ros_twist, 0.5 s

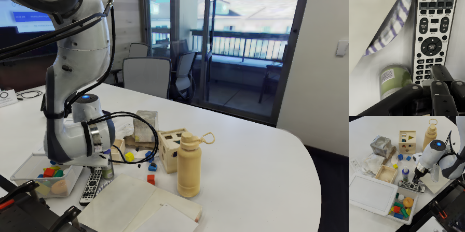R 413 67 99, 10 26 -96, -58 80 16, 3. Camera 7 -536 648, 78 45 -44, 50 -87 -1

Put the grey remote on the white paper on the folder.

twist: {linear: {x: 0.005, y: 0.009, z: -0.046}, angular: {x: 0.02, y: -0.02, z: -0.03}}
gripper: {position: 0.059}
